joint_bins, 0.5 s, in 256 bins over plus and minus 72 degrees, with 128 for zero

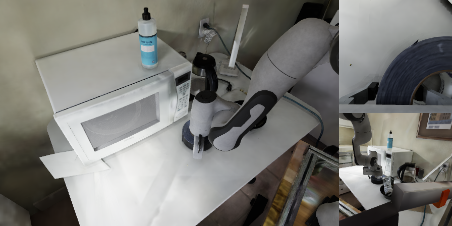R joints -1 37 14 -124 -25 159 34, 521 154 28, 0 0 -100, 71 -71 0, 58. Camera 195 552 764, 54 -41 -73, -60 -80 0

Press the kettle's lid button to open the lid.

109 103 140 122 147 116 111 214
